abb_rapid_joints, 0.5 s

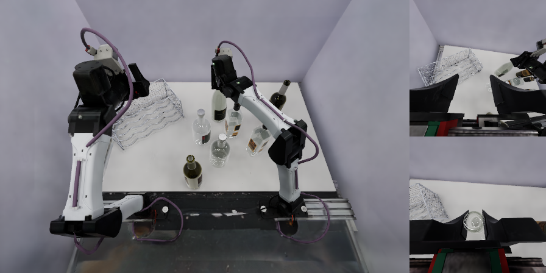R joints 35 122 123 -30 28 12, 521 -28 263, 89 7 -44, 9 -100 2, 34. L joints 0 68 89 -37 6 -12, 354 280 405, 95 -10 -28, -4 -98 21, 84. Camera -112 44 853, 50 -1 -87, -1 -100 0
T_ROB_R: MoveAbsJ [35.0,121.7,122.5,-30.0,27.6,12.5], vmax, fine, tool0;
T_ROB_R: g_MoveTo 34.3;
T_ROB_L: MoveAbsJ [-0.5,68.1,89.3,-37.0,6.0,-11.8], vmax, fine, tool0;
T_ROB_L: g_MoveTo 84.0;

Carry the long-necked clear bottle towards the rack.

T_ROB_R: MoveAbsJ [36.4,120.7,117.5,-18.6,32.7,14.0], vmax, fine, tool0;
T_ROB_R: g_MoveTo 0.0;
